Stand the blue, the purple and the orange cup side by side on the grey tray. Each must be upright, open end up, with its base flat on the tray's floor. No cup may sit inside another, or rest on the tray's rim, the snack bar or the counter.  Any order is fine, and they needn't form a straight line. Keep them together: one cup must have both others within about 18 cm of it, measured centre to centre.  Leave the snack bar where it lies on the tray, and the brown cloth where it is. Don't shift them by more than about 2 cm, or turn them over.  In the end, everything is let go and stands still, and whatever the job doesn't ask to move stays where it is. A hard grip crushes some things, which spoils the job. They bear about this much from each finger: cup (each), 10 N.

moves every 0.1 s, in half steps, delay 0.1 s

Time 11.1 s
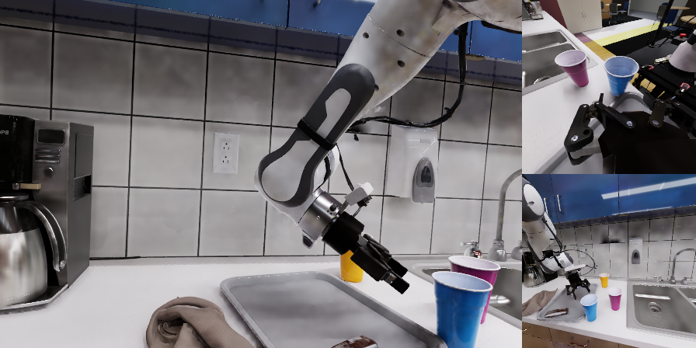C503 R576557408581551471467499406088e571447349

R561522475
R560518474505500504500
R553512475506500505500
R550510473506500505500
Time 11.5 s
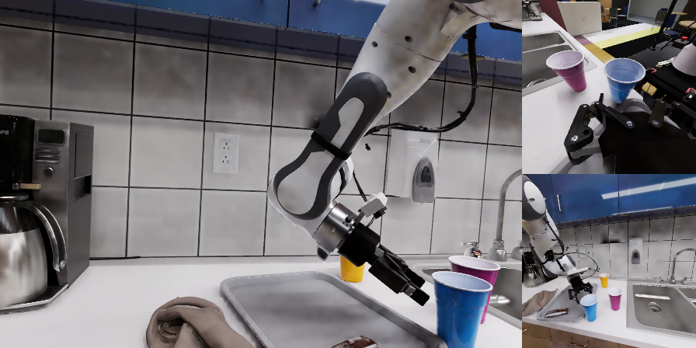C503 R584561405581550470467498406088e572446349

R539506478506500505500
R534504479506500505500
R531504481509500506500
R532504483509502506500
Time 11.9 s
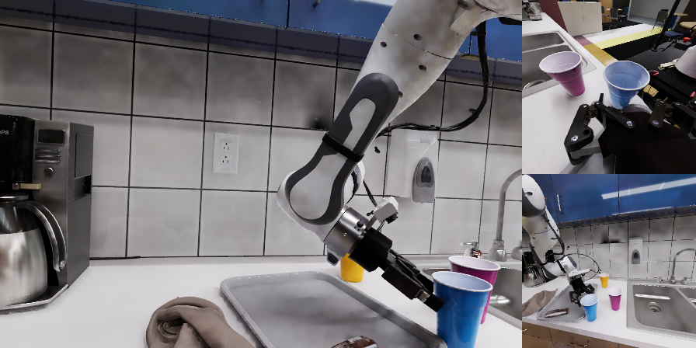C503 R589562403582550470467497406088e574444349

R532504483509502506500
R527504483508502504500
R526504485508502504500
R526504485508502504500
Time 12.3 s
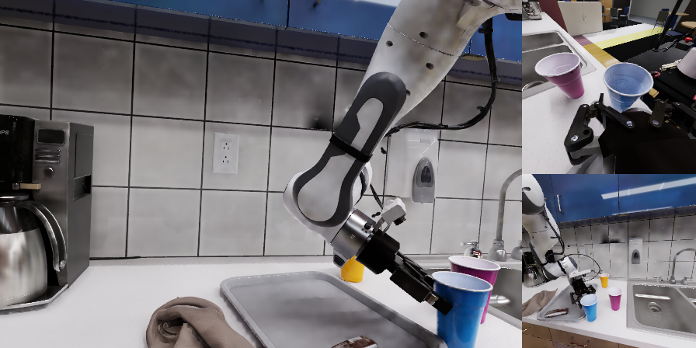C503 R591563402582550470467497406088e575443348

R524504486509502506500
R521504488509502506500
R516502489509502506500
R512500489509502506500
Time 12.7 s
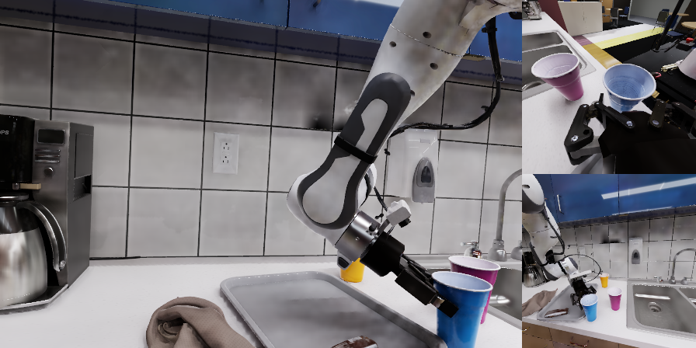C503 R593563402581550470467497405088e576443348

R510500490509502506500
R510500490508502504500
R510500490508502504500
R510500490506502505500
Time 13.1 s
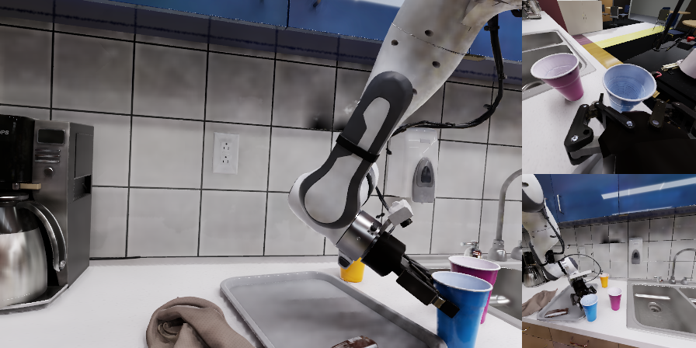C503 R593563402581551471467498406088e576442347

R509500492
R505498494
hold
hold
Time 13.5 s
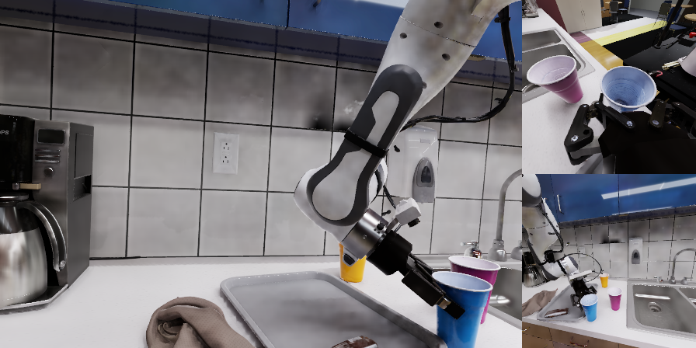C503 R595563400580553472467500406088e578440346

R497504502
R497504502
R497504502
R497504502
R497504502
R497504502
R497504502
R497504502
R497504502
R498502504
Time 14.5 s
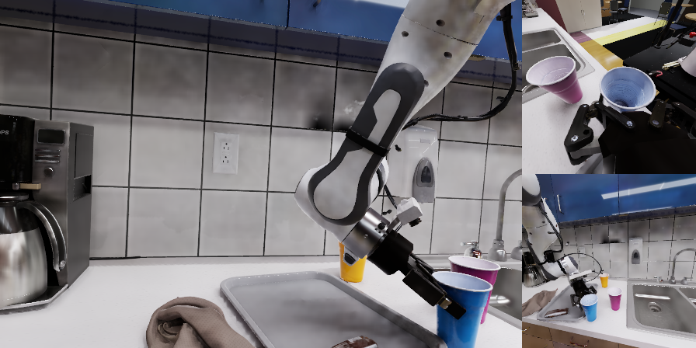C503 R595563400580553472467500406088e578439345

R498502504
R498500504
hold
hold
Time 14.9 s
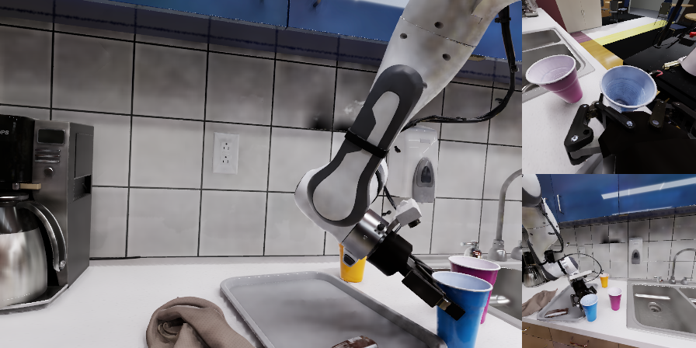C503 R595563401580554472467500406088e578440346

hold
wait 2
R499498498499500498494
R499498498499500498494
hold
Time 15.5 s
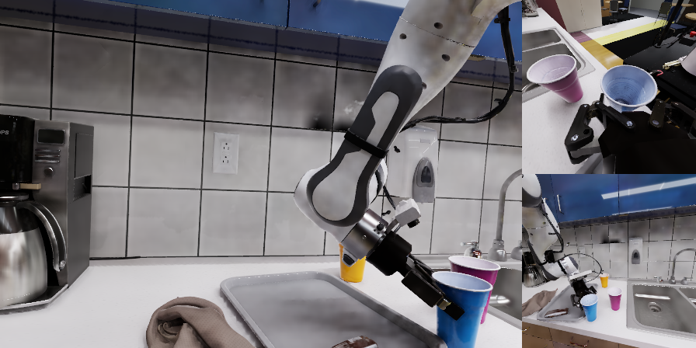C503 R594564401580554472467500406082e577440346

hold
R502496499
hold
hold
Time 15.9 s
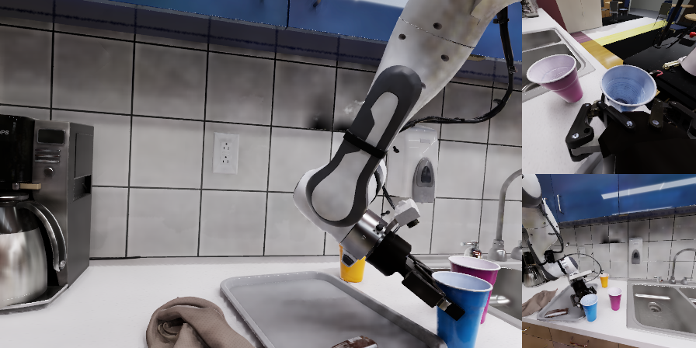C503 R594563401580553472467500406082e577440346

hold
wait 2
R500490500
R500482500
R496460501
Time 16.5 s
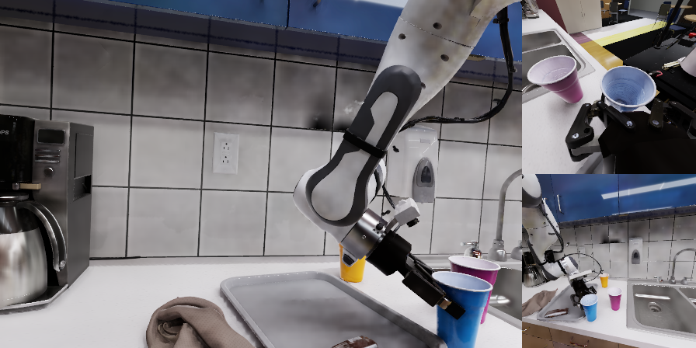C503 R595563401580552471466500406082e577440346

R493440500
R484428499
R477424499
R481444494
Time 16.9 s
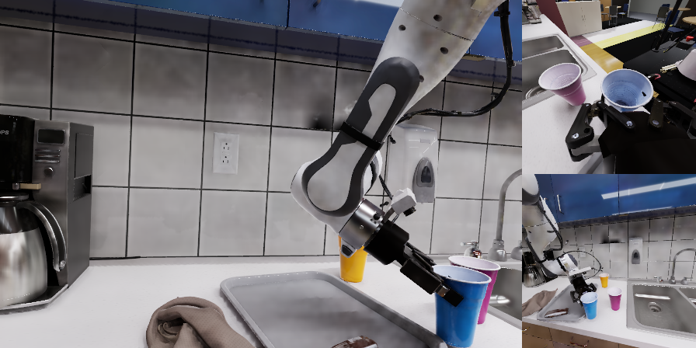C503 R593555402581551472467501406082e577438344

R486466490
R494484487497502507500
R497494485496502505500
R497496485496502505500
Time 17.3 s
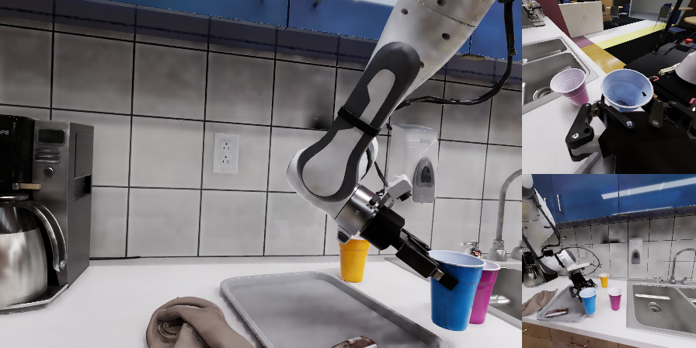C503 R592552403581551473467502406082e578437342

R499496488
R499494491
R502494492
R503496493
